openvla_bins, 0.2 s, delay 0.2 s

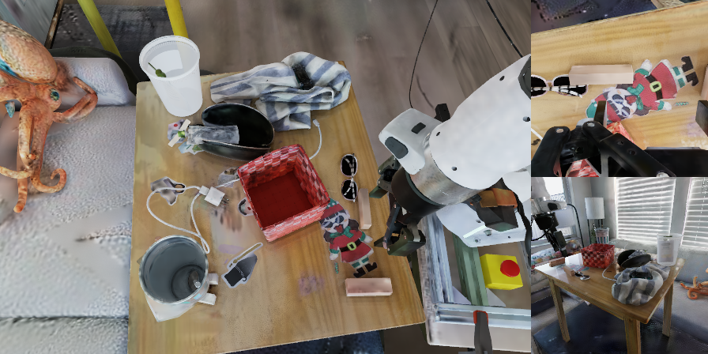R 188 72 596, -18 45 87, -5 89 -46, 84. Camera 649, 0 -45 -89

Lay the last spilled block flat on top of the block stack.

128 128 129 129 128 128 252
